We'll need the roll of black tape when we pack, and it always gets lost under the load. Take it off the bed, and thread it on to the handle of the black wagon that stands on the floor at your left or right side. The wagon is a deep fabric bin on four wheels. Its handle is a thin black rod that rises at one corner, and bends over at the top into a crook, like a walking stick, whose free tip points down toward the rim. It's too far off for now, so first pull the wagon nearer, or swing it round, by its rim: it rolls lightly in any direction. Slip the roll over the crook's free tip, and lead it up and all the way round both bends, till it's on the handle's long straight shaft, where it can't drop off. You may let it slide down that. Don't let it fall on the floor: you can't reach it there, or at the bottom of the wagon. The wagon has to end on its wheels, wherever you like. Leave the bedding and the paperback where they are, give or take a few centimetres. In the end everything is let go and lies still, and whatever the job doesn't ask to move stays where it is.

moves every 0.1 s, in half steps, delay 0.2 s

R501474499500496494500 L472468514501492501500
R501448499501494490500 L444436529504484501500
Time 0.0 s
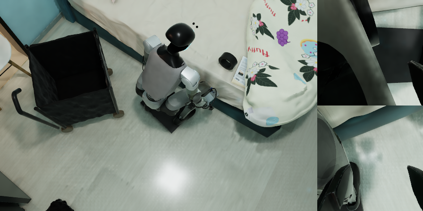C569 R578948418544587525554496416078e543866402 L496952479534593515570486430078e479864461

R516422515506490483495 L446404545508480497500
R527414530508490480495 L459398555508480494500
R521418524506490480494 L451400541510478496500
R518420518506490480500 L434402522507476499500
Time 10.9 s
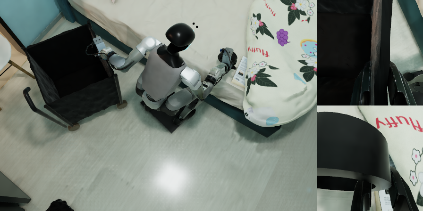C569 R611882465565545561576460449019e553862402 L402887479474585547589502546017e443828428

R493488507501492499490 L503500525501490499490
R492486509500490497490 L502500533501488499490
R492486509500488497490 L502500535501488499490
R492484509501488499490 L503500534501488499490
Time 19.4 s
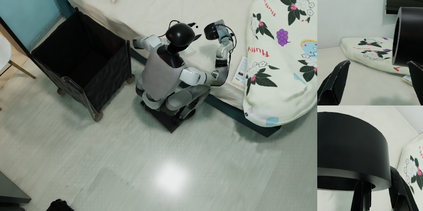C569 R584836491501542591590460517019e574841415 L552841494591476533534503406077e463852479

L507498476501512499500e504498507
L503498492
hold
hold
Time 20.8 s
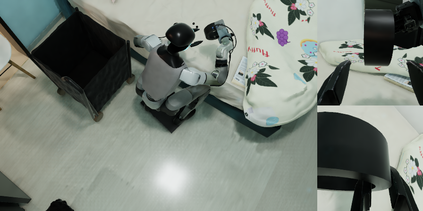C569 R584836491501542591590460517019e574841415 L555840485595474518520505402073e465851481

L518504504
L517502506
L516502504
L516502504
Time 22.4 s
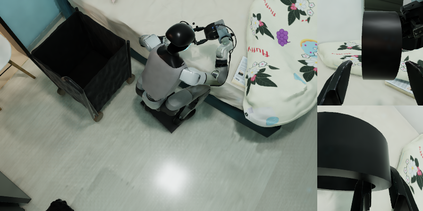C569 R584836491501542591590460517019e574841415 L563839487595475518520504402071e473853483

L507500501
L508500503
L508502503
L508500503
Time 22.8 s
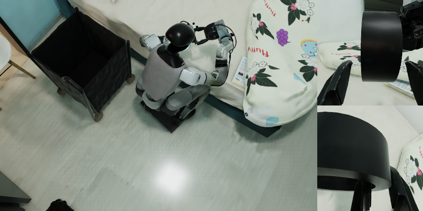C569 R584836491501542591590460517019e574841415 L564838487595475518520505402071e474853483

L507500501500498500500
L504500501500498500460
L504502501500498500460
L503502503500498500460
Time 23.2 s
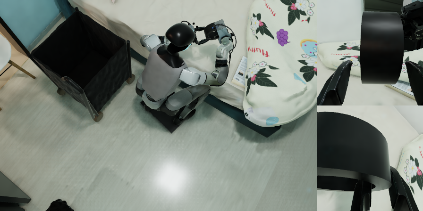C569 R584836491501542591590460517019e574841415 L565838487595475518519504402064e475853483

L501502501500498500460
L501500501500498500460
L501500501501500501460
hold
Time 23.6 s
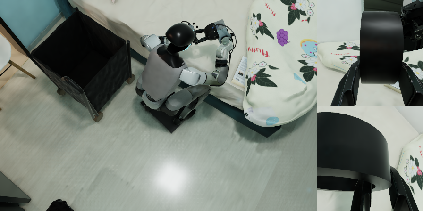C569 R584837491501542591590460517019e574841415 L565839487595475518520504402045e475854483

hold
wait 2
R499500499500500500522
R499500499500500500522
R500500500500500500517
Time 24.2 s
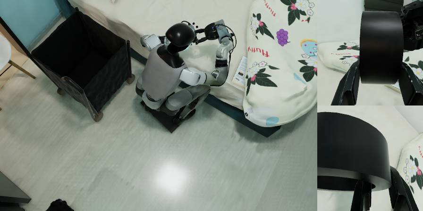C569 R584837491502542591590460516019e574841415 L565839487595475518520504402045e475854483

L497492500
L497492500
L500494500
hold
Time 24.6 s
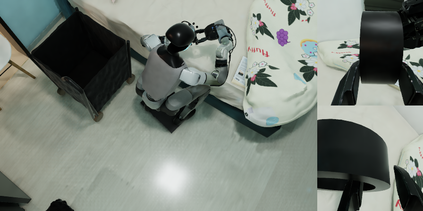C569 R584836491501541591590460517040e574841415 L565839487595476518520505402045e475854483

R498484473
R493466448
R488454429501500501507
R487454428501500501507
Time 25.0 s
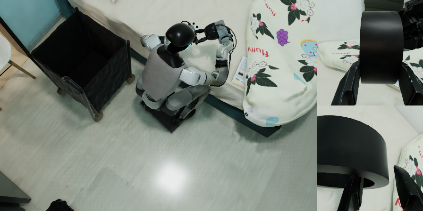C569 R584835489502541591590460517040e574840413 L565839487595476518520505402045e475854483

R493472453
R497490477
R501504493
R503506494
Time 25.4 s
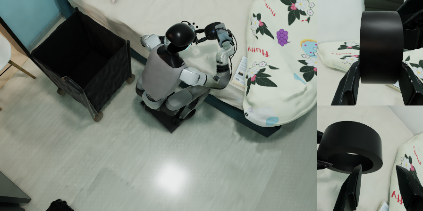C569 R582827479501540592590459517046e576838408 L565839487595476518520505402045e475854483

R504506496
R503508497
R503506497
R501504499
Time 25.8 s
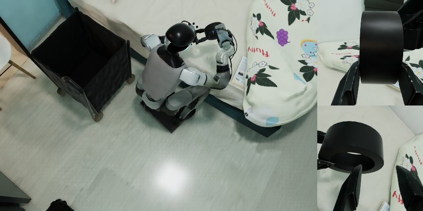C569 R582827479501540592590460517046e576838408 L565839487595475518520505402045e475854483

hold
hold
hold
L499500504500498500490e499502499
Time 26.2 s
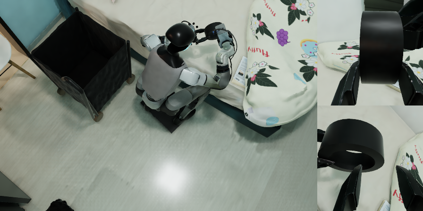C569 R582828478501541591590460517046e576838408 L565839487595475518520505402045e475854483

L497502511501494499490e499502499
L494504525504490501490e497502497
L492506542506484503490e493502496
L488506558510478504490e493502496
L482510572511472506490e490502496
L474510586513466507490e489500494
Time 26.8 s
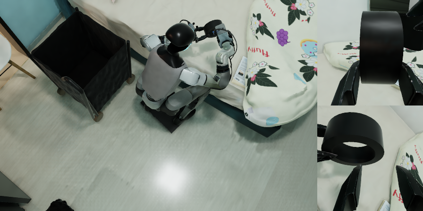C569 R582828478501541591590460516046e576838408 L564839492594475524526506404045e475854483

L465510601513460510490e486502494
L454512615514454511490e484502493
L438514625516450513490e484500493
L421514633516446515490e482500493
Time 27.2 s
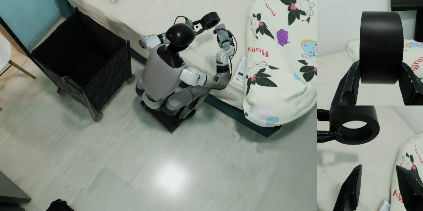C569 R582828478501541591590460517046e576838408 L560840507588477541544514412045e473854482

L404514639516440518490e480500492
L385512642514436520490e479500490
L362514639513432521490e477500489
L338514635511430523490e476498487
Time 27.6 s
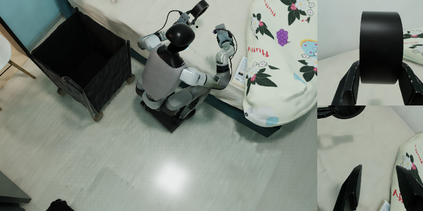C569 R582828478501541591590460517046e576838408 L546843530573480565568526432045e470854480

L317512628510426524490e474496489
L294510614507422527490e473496487
L273510596506420528490e472496486
L256508573503418528490e470494485
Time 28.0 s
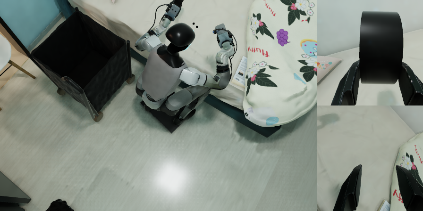C569 R582828478501541591590460517046e576838408 L517846553542484589586539466045e466854478

L240504549500416528490e470492485
L230502522497414528490e469492483
L221498491496414527490e470492482
L221494460493414527490e469490480
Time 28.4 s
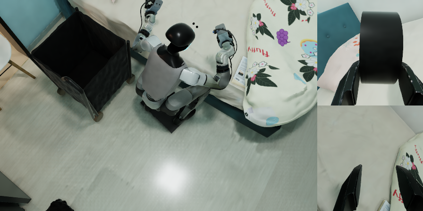C569 R582828478501541591590460517046e576838408 L481849565504487599586551504045e462854475

L225490428490412524490e467488479
L235486398489414523490e467486479
L248484371489414520490e469486478
L266480347487416518490e469484478
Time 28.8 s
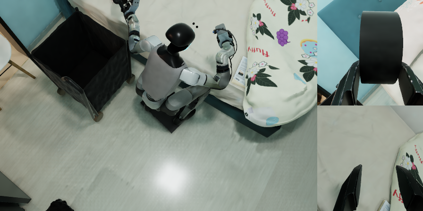C569 R582828478501541591590460517046e576838408 L433850560456489589567562541045e457853472

L287478328486416517490e470484476
L311476310486418514490e470482476
L335476300486422511490e472482475
L362472293486424509490e472480475
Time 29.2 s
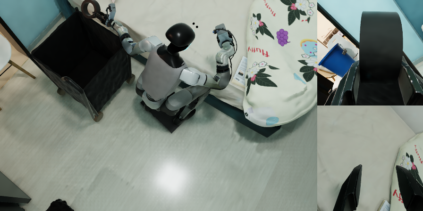C569 R582828478501541591590460517046e576838408 L388850531415491552531571563045e452851467

L386474291486428506490e473480473
L410474293487432504490e474480475
L431474299487436504490e477480475
L451474308489438503490e477478475
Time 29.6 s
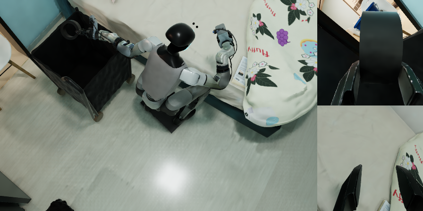C569 R582828478501541591590460517046e576838408 L365850495401494511503575566045e449849463

L467474321489444500490e477478475
L479476333490448499490e479478476
L489476349490452499490e482478479
L497474364492458500490e483478480
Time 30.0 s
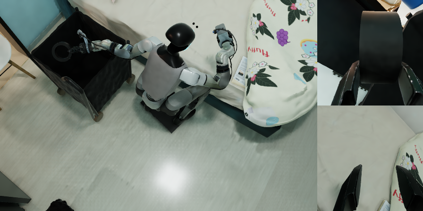C569 R582828478501541591590460517046e576838408 L357852462403499475484578561045e446847459

L502470381492464500490e484480482
L504464400492468503490e486480483
L507466411490472501490e486480483
L505466426490478501490e487482484
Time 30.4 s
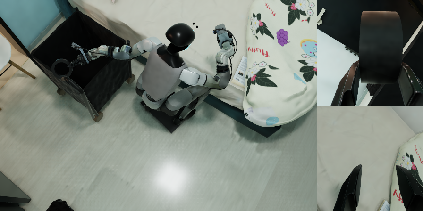C569 R582828478501541591590460517046e576838408 L359856439413505452474579556045e444845457

L503458446490484504490e490484487
L498456456490488504490e489484489
L496454470489492506490e490484490
L491452483489496509490e490486493
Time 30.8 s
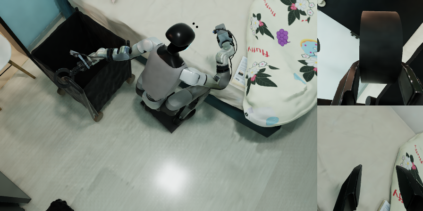C569 R582828478501541591590460517046e576838408 L361858427420510441471580553045e443844455

L489448492487500510490
L489448492487500510490
L486446494489500511490
L486446494489500511490
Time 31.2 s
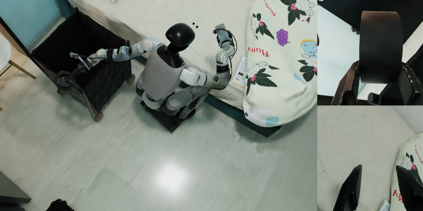C569 R582828478501541591590460517046e576838408 L362859425422511438471580552045e443844454

L490462499490502507490
L493476504493502504490
L494482503
L499492499
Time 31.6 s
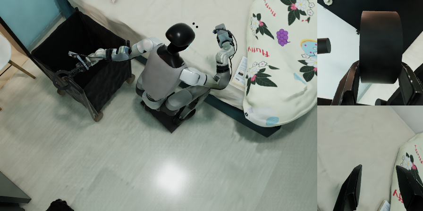C569 R582828478501541591590460517046e576838408 L361854424422506438468581549045e442843454

hold
hold
hold
L520460483500492503490
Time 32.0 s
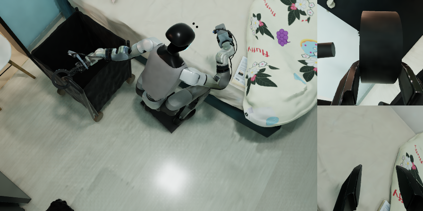C569 R582828478501541591590460517046e576838408 L361853424422505438467581548045e442842454

L538422467500486506490
L555394456501482513490
L561392456504484516490
L554418463510486524490
L542440472516488532490
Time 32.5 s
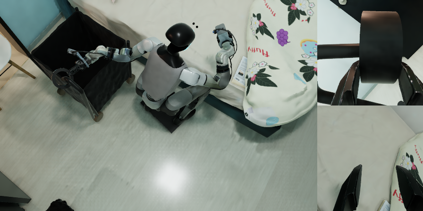C569 R582828478501541591590460517046e576838408 L365842419425502433461580546045e444845452

L531464477521490535490e504506496
L527474476526490537490e504504496
L518486484527494535490
L517490483528492537490
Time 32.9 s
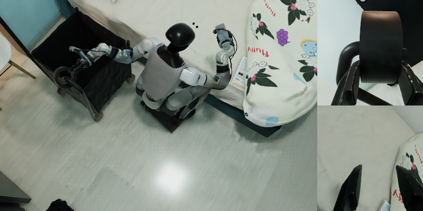C569 R582828478501541591590460517046e576838408 L374827414432493427442566547045e446847451

L514494486528494537490
L514494486528494537490
L514498486528494537490e504504496
L516498487528494537490e504504490
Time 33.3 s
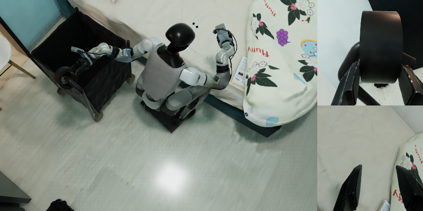C569 R582828478501541591590460517046e576838408 L377825412437490423429547552045e446847453

L513502490530498535490
L511500494530498535490
L514504489531496537490
L514506486531496537490e504504496
